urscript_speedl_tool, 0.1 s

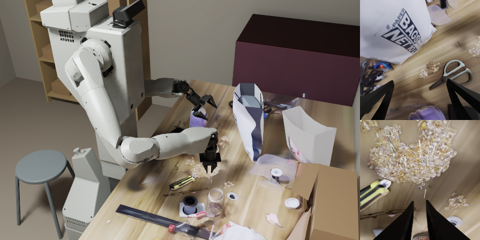R 147 1288 1432, 0 100 0, 100 0 3, 20. L 170 1154 1756, 75 62 -24, -57 43 -70, 90. Camera 1347, 0 56 83, 100 0 0

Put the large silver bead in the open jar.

speedl(in_tool([0.013, 0.002, 0.020, -0.01, -0.01, 0.10]), a=5) # right
rq_move(195) # right
speedl(in_tool([0.000, 0.000, 0.000, 0.00, 0.00, 0.00]), a=5) # left
rq_move(2) # left
